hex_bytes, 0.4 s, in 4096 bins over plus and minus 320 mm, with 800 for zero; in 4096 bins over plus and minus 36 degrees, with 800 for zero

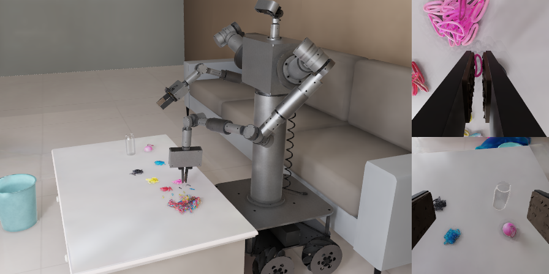R -239 605 2164, -75 60 -28, -33 4 94, 78. L -103 865 1783, -7 99 8, 97 5 25, 6. Camera 897, 0 34 94, 100 0 0

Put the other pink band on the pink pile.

8008008008008008000048E17C080285B86F810FC0
